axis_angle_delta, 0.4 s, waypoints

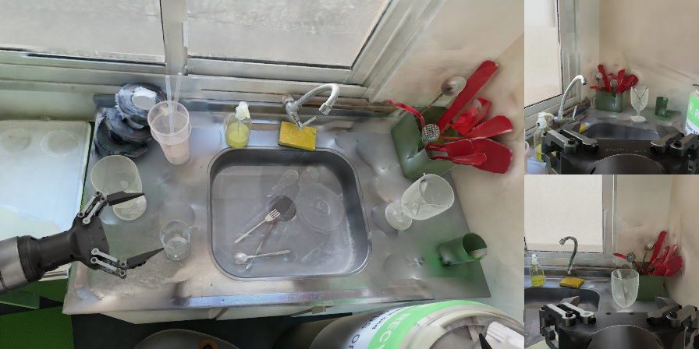R 303 -453 273, 89 37 -27, 38 -92 1, 103. L 301 185 259, 64 -76 -14, -76 -65 0, 103. Camera 142 59 863, 45 -4 -89, 26 -95 18

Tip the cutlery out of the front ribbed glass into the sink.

left position: 7.4 2.6 -1.7; rotation: 0.96 0.29 -0.04 9.2; gripper: 10.3
